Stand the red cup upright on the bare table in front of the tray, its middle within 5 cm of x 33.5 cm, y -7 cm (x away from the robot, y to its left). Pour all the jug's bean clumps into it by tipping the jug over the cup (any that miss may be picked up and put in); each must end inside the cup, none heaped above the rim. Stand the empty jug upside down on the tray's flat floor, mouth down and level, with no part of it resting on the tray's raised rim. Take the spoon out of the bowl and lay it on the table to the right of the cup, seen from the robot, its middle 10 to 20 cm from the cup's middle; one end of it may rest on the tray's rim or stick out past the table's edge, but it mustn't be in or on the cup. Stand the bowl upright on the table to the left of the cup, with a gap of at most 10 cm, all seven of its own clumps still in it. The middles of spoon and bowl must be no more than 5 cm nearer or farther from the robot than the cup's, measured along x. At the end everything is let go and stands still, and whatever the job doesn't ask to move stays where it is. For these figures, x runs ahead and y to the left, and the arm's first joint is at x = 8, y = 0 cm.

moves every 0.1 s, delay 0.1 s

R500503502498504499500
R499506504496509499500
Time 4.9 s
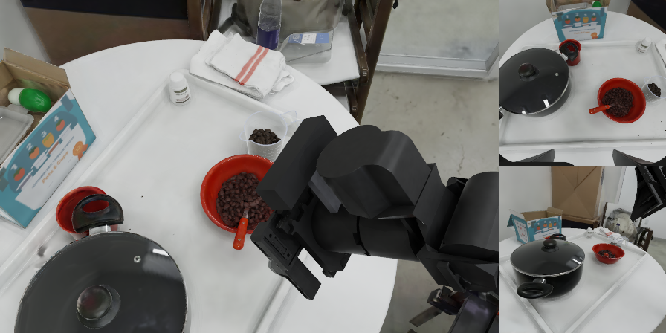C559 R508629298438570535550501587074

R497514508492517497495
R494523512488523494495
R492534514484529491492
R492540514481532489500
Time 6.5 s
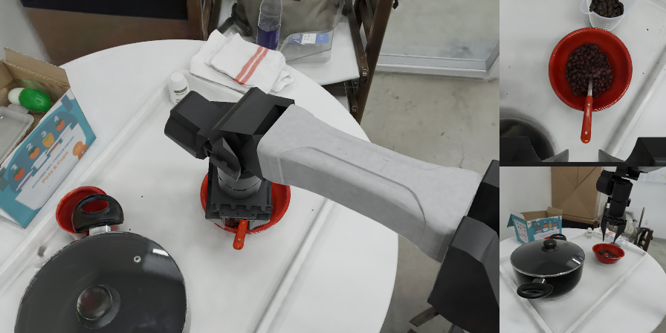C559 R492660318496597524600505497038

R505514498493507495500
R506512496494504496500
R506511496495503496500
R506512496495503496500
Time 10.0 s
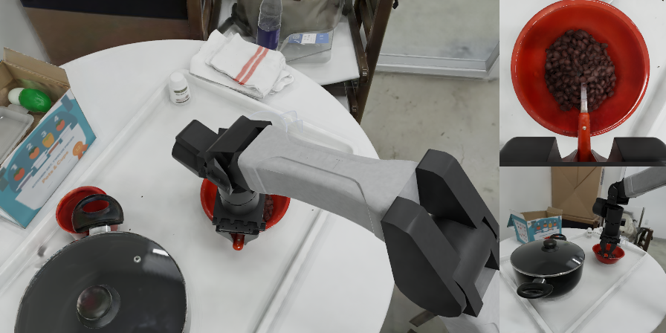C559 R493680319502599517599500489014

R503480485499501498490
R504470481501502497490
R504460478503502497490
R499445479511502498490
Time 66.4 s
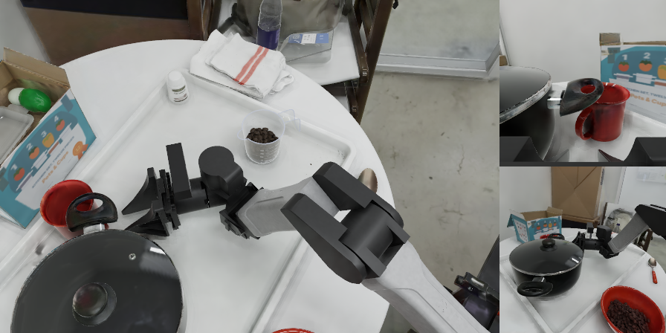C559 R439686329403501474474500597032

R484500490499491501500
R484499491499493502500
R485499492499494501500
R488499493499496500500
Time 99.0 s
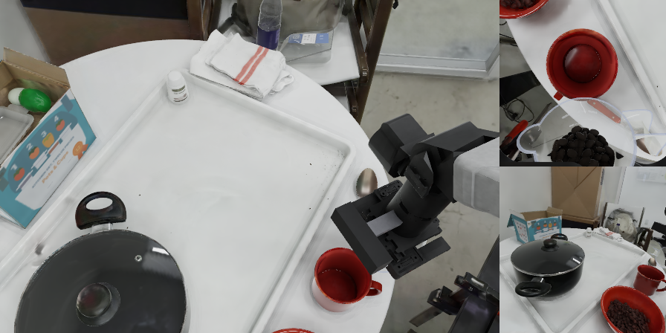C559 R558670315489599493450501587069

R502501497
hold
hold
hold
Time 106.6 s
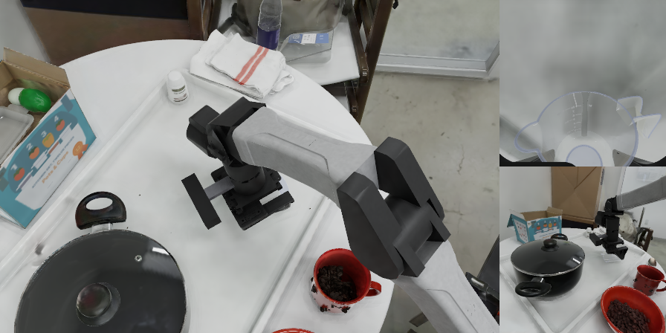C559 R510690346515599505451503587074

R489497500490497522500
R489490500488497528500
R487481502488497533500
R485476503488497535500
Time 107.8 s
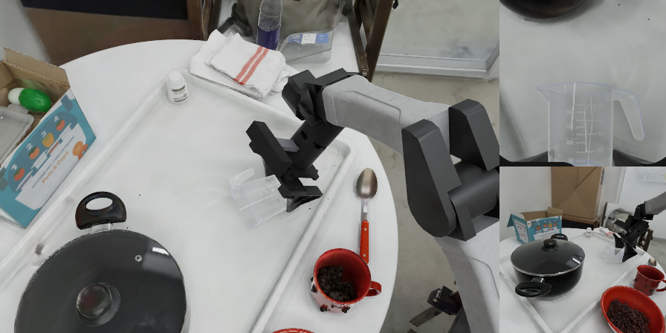C559 R510691346444576466452503587075

R495490499497498510500
R496493498498498506500
R496494499499498504500
R496493501
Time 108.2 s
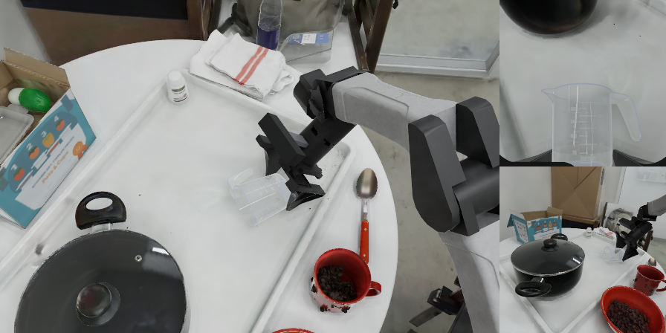C559 R510690345437568463451502587075

R497493502
R497493503
R498492503
R498493503
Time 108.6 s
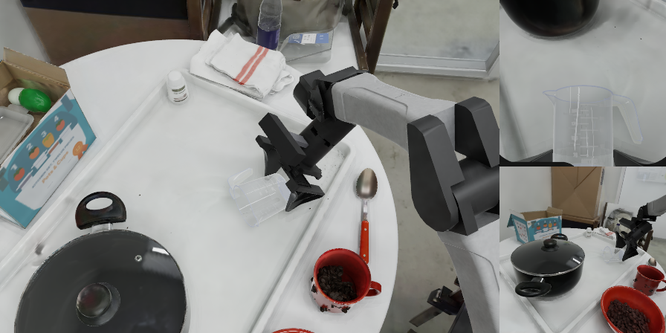C559 R509689345436567462450502587075

R499496501
R500498500
hold
hold
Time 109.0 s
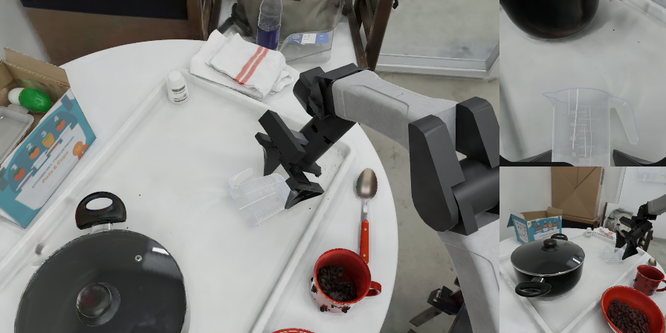C559 R509688346436567462450501586075

R500499501501500500470
R499499501501500500470
R499499501501500500480
R499499501501500500480
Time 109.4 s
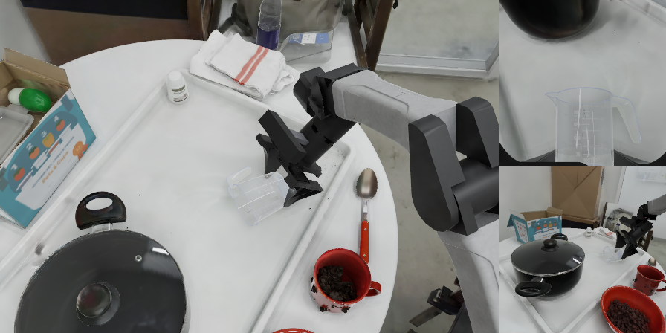C559 R509688346436567462450502586065

R499499501501500500480
hold
R501496499500500499490
R503493498499500498490
R506486498501499493490
R509479499503498489490
R511475503510496481490
R513473505515493474490
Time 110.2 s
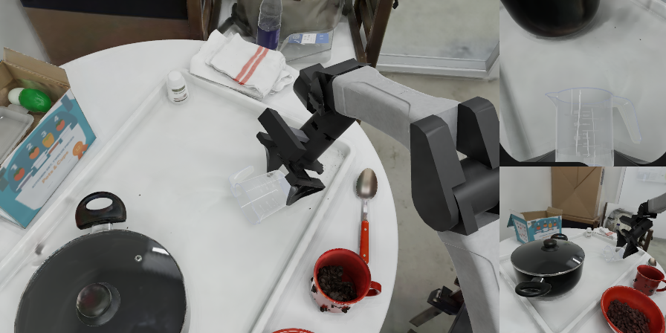C559 R511686346440570462449503586065

R510470504520491470490
R507466505522490469490
R508467508524490469490
R511469511525491470490
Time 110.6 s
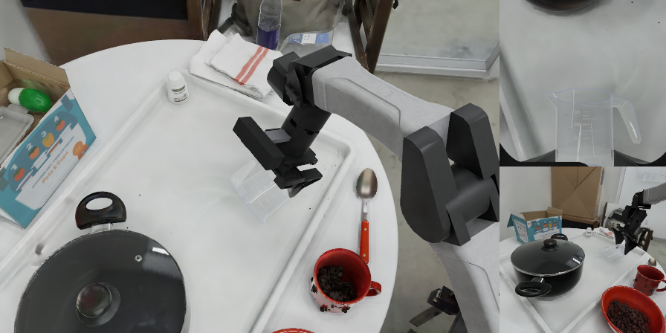C559 R511682348464588471441502581065

R513473512526492471490
R514474512527492471490
R511473513528492473490
R509472513530491474490
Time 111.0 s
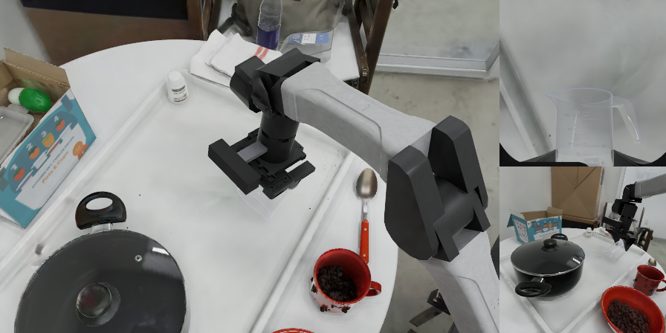C559 R512678350491599489432502573065

R508473513531491475490
R507475514531492476490
R505477516533492477490
R503478518534492479490
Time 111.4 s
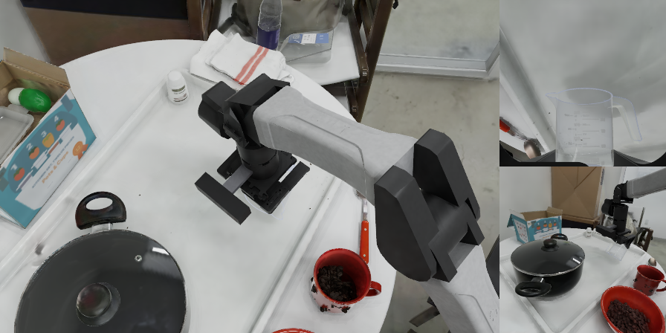C559 R513676351516598513424503565065

R502479517535492480490
R500480517536491481490
R500484514534491483490
R500487511531491484490
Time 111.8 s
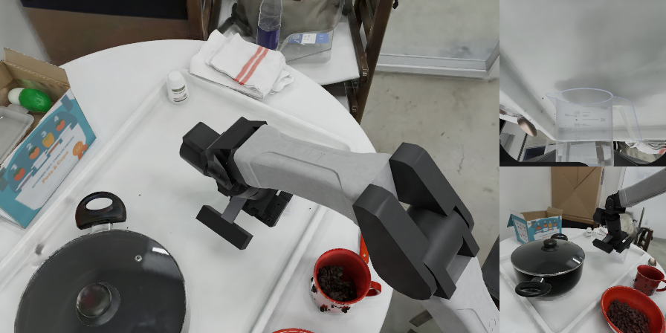C559 R514676353533585542419503558065

R500493507523493489490
R500500504515496492490
R500502501508497496490
R500504499504498497490
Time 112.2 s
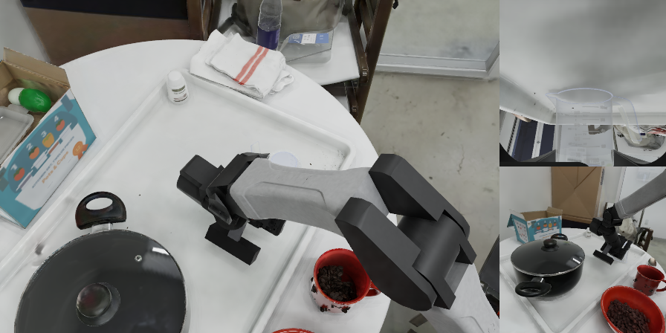C559 R514677355539571559415502553065

R501504499503499497490
R501503498501499497490
R501503497501499497490
R501503497500499496490
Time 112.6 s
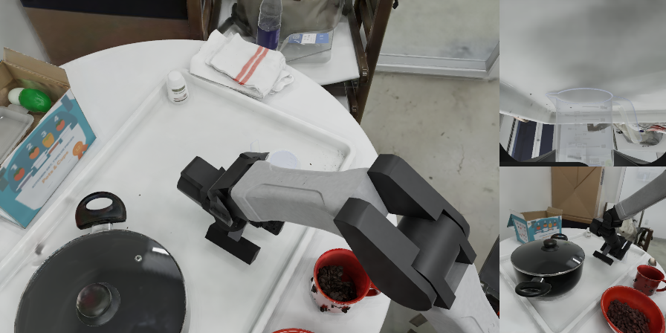C559 R514677355538569561415501553065

R502503497500499496514
R502503497500499496510
R502503497500499497510
R501504497500499497500
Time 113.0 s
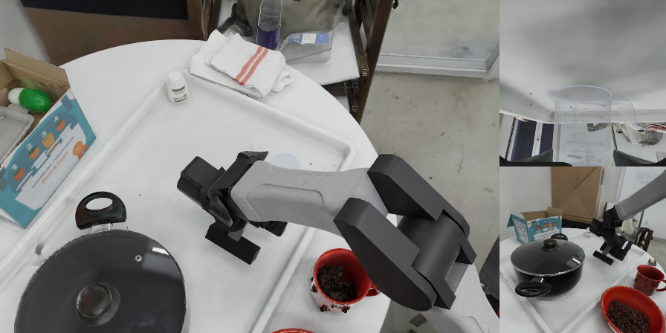C559 R514677355539569561415501552075

R501504497
R500502499
R502496497499500499500
R503491496499501498500
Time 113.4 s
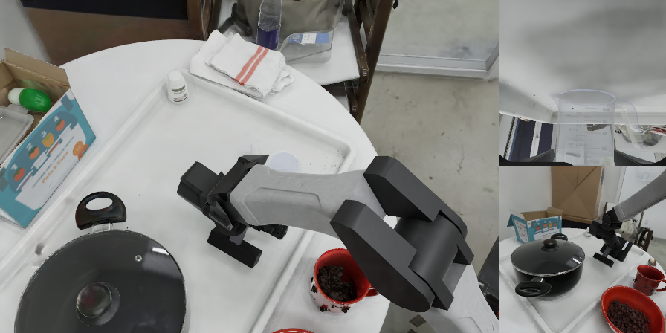C559 R515678354540568562414503552075

R501477492
R499464489499501498500
R494453490
R491445493503501504500
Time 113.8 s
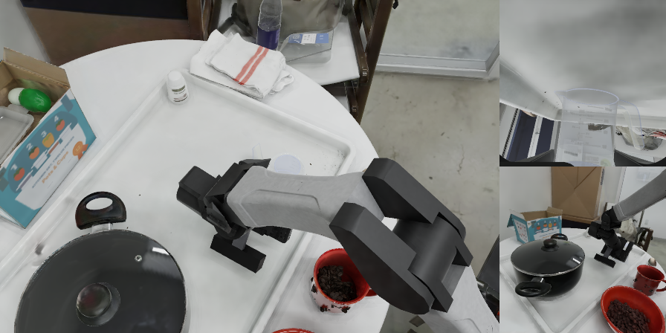C559 R515676352543568559414511551075

R492447497504501507500
R494452500505502508500
R496463502504502507500
R497472502504502507500
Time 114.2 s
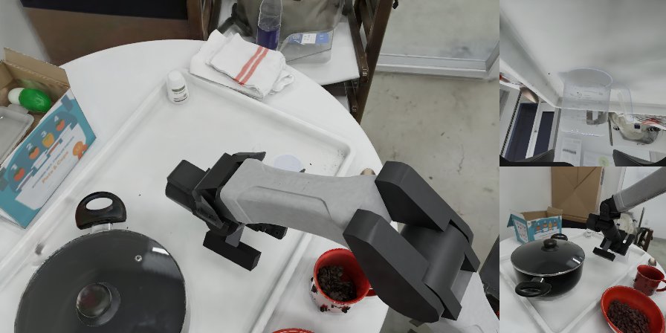C559 R513668350543567560414510550075

R499477501503502506500
R499478501503502506500
R499478501503502506500
R498478501503502506500
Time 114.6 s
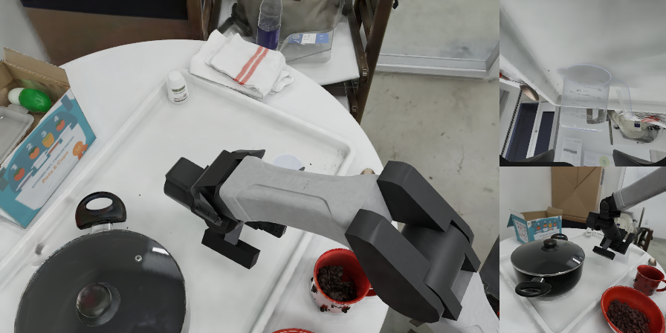C559 R513667350543567560414510550075

R497479501503501506500
R497483502503501505500
R498492501502500503500
hold
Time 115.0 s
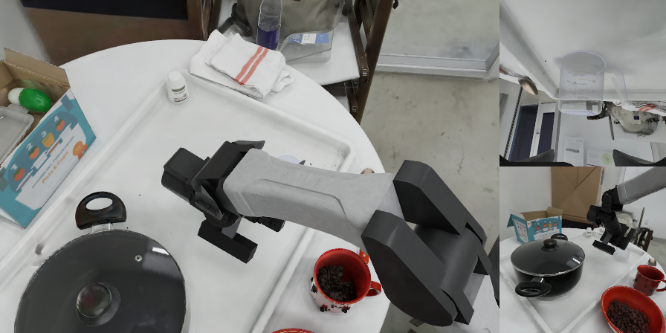C559 R512661351540567562414503551075

R501506499
R501506499
R501506499
R501506499
R501506499
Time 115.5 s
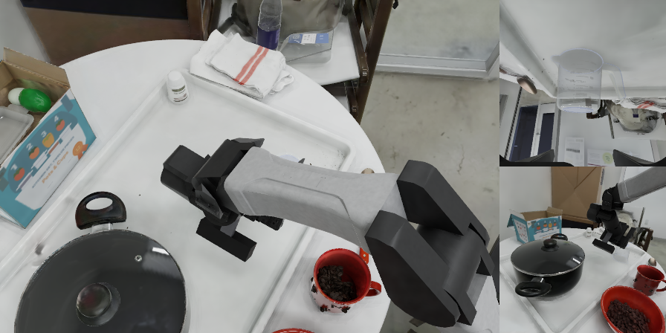C559 R512660351539567562414502552075

R500504500
R500503500
R500502500
R500502500
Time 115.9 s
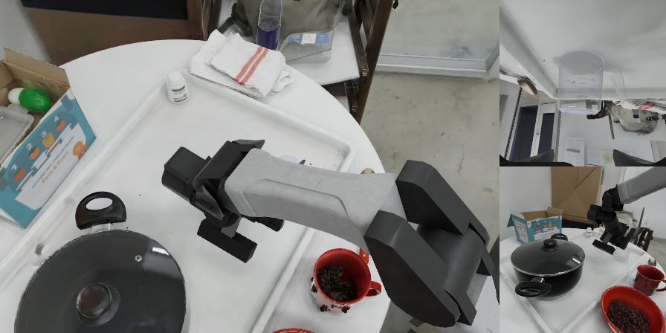C559 R512661351539567562414502552075

R500502500
R500502500
R500502500
hold
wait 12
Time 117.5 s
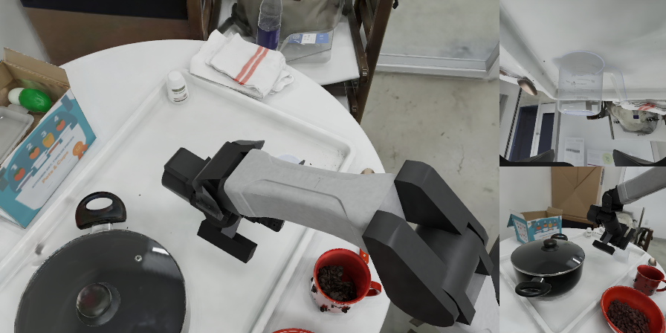C559 R512661351540567562414503551075

done
